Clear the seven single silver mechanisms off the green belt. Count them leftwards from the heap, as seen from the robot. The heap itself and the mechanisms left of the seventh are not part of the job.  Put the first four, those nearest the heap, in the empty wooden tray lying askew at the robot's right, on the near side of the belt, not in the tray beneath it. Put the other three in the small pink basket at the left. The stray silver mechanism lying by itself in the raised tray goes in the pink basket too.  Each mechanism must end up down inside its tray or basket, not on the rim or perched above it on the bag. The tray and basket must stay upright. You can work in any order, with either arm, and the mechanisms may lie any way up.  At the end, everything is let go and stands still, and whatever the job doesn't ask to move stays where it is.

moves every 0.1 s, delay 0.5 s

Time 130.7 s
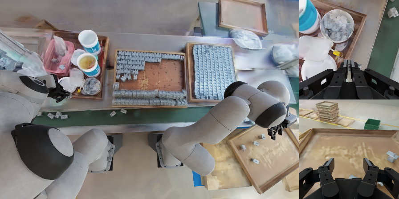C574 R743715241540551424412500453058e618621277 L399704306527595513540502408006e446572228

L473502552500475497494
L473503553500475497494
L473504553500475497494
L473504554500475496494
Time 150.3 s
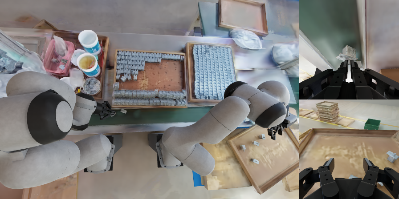C574 R743715241540551424412500453058e618621277 L464736281564576491513501599006e439577252

L478464510512518500494
L477466515512521500494
L474469521513523500494
L471471524512524500494
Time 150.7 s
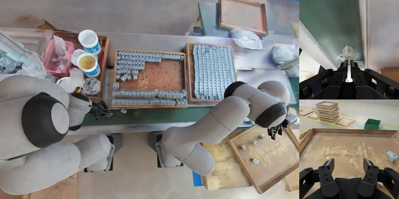C574 R743715241540551424412500453058e618621277 L458733280564576489514503599006e439576249

L469472526512525501494
L468473526511525501494
L468475527510525501494
L469476527509525501494
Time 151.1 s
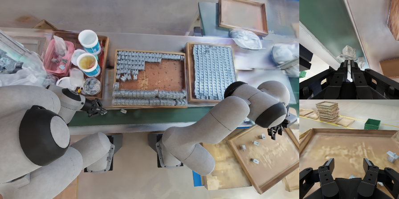C574 R743715241540551424412500453058e618621277 L449724283561578484531495595006e441574239

L469478528509526501494
L469479529508526501494
L469481530507526501494
L469482530506526501494
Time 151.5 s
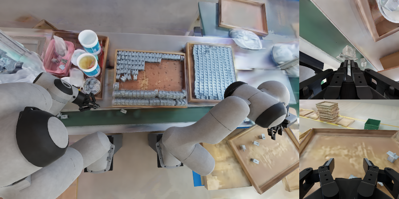C574 R743715241540551424412500453058e618621277 L438718289554582478553488584006e441573238

L469482531506526501494
L470483532505525502494
L470483534505525502494
L471484534504526502494
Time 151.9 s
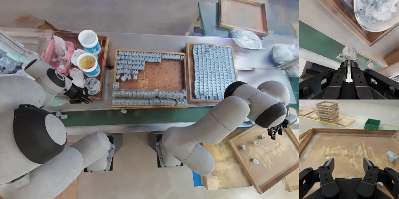C574 R743715241540551424412500453058e618621277 L427713296543586473572485568006e440574239

L472484535504526502494
L472485536503526502494
L473486537502526502494
L474486538502526502494
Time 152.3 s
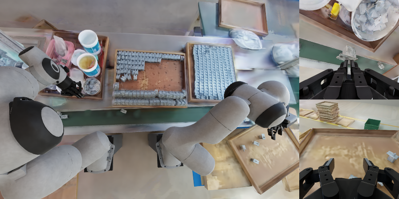C574 R743715241540551424412500453058e618621277 L415709304532589468587486548006e437575243

L475487539501525502494
L476487540501525502494
L477487540501525502494
L477488541500524502494
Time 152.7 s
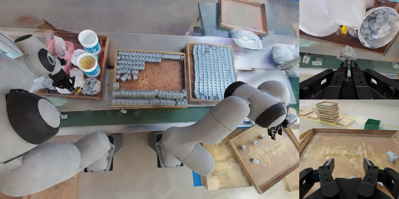C574 R743715241540551424412500453058e618621277 L403706312518592465596490525006e434576247

L477487541500524503494
L477487541500523503494
L477487541499523503494
L477486542499522503494
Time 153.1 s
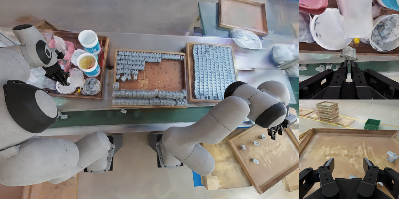C574 R743715241540551424412500453058e618621277 L392704321505593464600495502006e430579253

L476486542499522503494
L476486542498522504494
L476486542498523504494
L477486542497523504494
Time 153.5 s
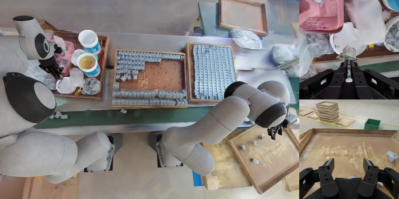C574 R743715241540551424412500453058e618621277 L381702330493593465598501481006e427582258

L487488534498517503494
L489490532498516503494
L491491530497516502494
L491492530497516502494
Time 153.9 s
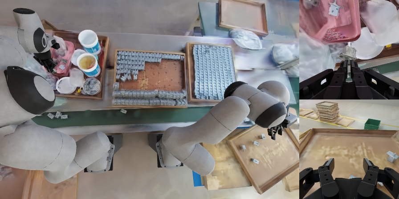C574 R743715241540551424412500453058e618621277 L372701339482592466593505464006e424585263

L496492527498513501494
L498494525498512501494
L500495523499511501494
L501495521499511501494
